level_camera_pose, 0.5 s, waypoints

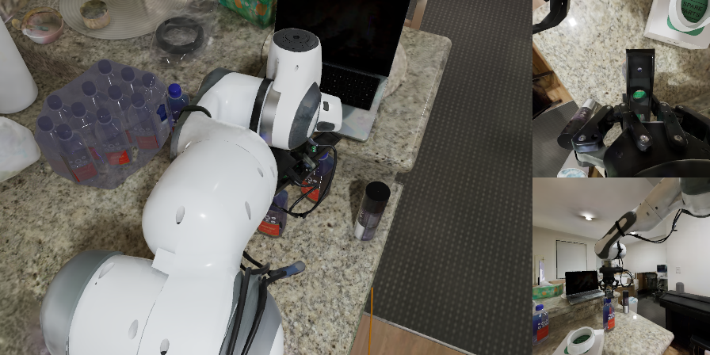R 43 838 584, 0 100 -1, -68 1 73, 40. Camera 1034, 0 83 56, 100 0 0
R511709396500600499432501573040

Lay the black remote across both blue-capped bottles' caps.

R511707398500600499434500575001
